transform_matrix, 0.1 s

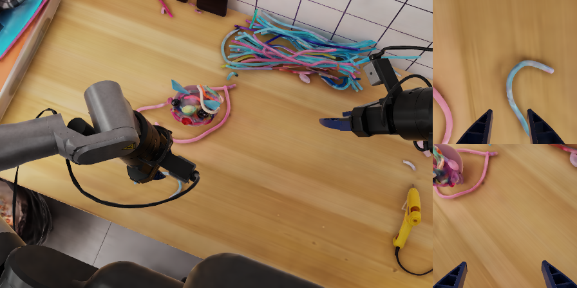R 478 -96 204, 1 60 -80, 62 -63 -47, 62. L 284 209 78, -2 -25 -97, -100 9 0, 29. Camera 122 25 1164, 23 9 -97, 36 -93 0
right matrix: 0.786 0.618 0.014 0.478 0.486 -0.632 0.603 -0.096 0.382 -0.468 -0.797 0.204; gripper: 0.062
left matrix: -0.091 -0.996 -0.021 0.284 -0.963 0.093 -0.254 0.209 0.255 -0.003 -0.967 0.078; gripper: 0.029

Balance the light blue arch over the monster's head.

right matrix: 0.786 0.618 0.015 0.478 0.485 -0.632 0.604 -0.096 0.383 -0.468 -0.797 0.203; gripper: 0.063
left matrix: -0.092 -0.996 -0.013 0.284 -0.963 0.093 -0.254 0.206 0.254 -0.011 -0.967 0.067; gripper: 0.022
